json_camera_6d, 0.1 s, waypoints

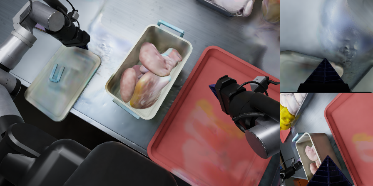R 237 -22 696, -15 -40 90, 42 80 43, 0. L -240 -205 956, 28 14 95, 96 -4 -27, 0. Camera 914, 0 -20 -98
{"right": {"position": [0.237, -0.022, 0.696], "rotation": [0.896, -0.442, -0.051, 0.419, 0.802, 0.425], "gripper": 0.000}, "left": {"position": [-0.240, -0.205, 0.956], "rotation": [-0.001, -0.989, 0.147, 0.961, -0.041, -0.274], "gripper": 0.000}}

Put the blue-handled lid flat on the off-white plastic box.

{"right": {"position": [0.237, -0.022, 0.696], "rotation": [0.892, -0.448, -0.053, 0.427, 0.801, 0.420], "gripper": 0.000}, "left": {"position": [-0.248, -0.188, 0.954], "rotation": [0.004, -0.990, 0.142, 0.961, -0.036, -0.275], "gripper": 0.000}}
